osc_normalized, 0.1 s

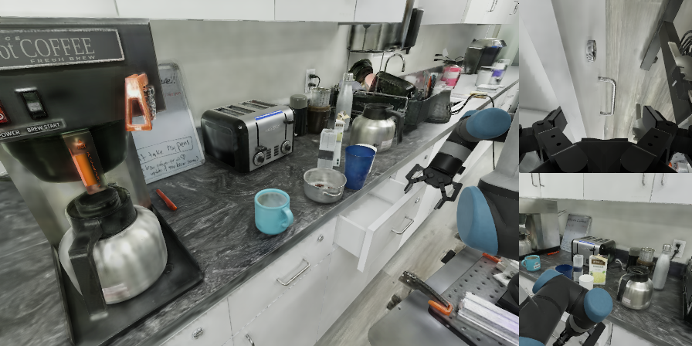R 347 -144 -56, 3 54 -84, -98 -16 -14, 85. Camera 47 639 425, 75 -44 -49, -52 -85 -2

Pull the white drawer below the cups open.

[-0.028, -0.004, 0.000, 0.000, 0.000, 0.000, -1.00]
